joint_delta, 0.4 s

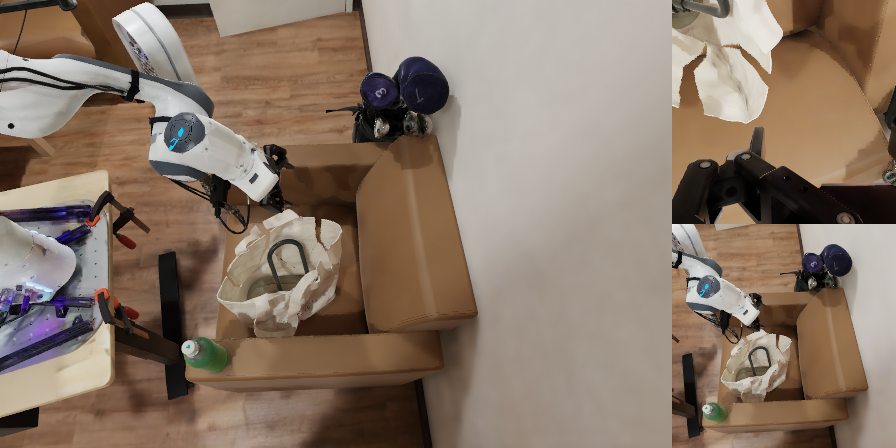R joints -14 16 9 -120 23 161 -4, 679 -50 277, 45 14 -88, 30 91 29, 88. Camera 646 -557 1054, 13 44 -89, 96 -28 0

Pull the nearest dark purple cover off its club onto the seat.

R586531485548503618674501
